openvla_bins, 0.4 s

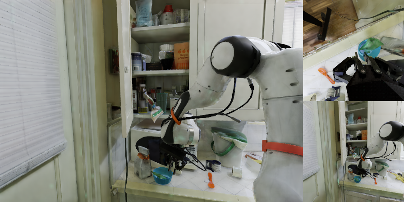R 117 390 821, -15 96 23, -79 -26 56, 30. Camera 560, -1 -99 -10

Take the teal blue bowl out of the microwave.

125 150 131 128 128 128 87
